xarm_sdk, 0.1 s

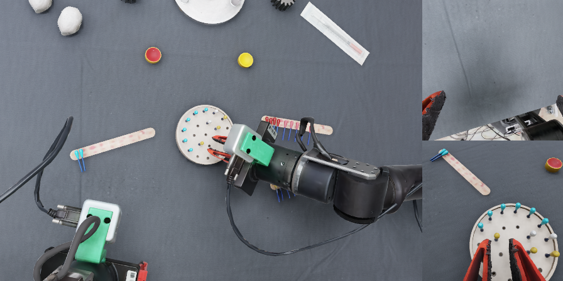R 353 16 61, 34 68 -64, 90 -44 0, 13. L 198 193 122, 11 -23 -97, -23 -95 20, 99. Camera 300 191 719, 9 -24 -97, -3 -97 24
right.set_servo_cartesian([353.4, 16.0, 61.3, 179.6, -50.0, 64.0])
right.set_gripper_position(115)
left.set_servo_cartesian([198.3, 193.2, 121.6, 168.5, -9.1, -11.8])
left.set_gripper_position(850)

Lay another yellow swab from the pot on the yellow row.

right.set_servo_cartesian([353.6, 19.1, 57.2, 180.0, -49.9, 63.8])
right.set_gripper_position(108)
